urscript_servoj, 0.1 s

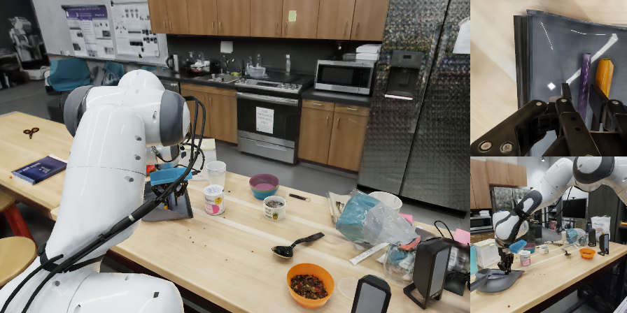R joints 22 38 11 -96 -9 135 -5, 583 350 32, 0 0 -100, -66 75 0, 26. Camera -152 -312 679, 80 42 -43, 45 -89 -3
servoj([0.3792, 0.6639, 0.1836, -1.6822, -0.1623, 2.3598, -0.0924])
rq_move(180)

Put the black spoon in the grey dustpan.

servoj([0.3722, 0.6209, 0.1919, -1.6827, -0.1510, 2.3124, -0.0989])
rq_move(179)
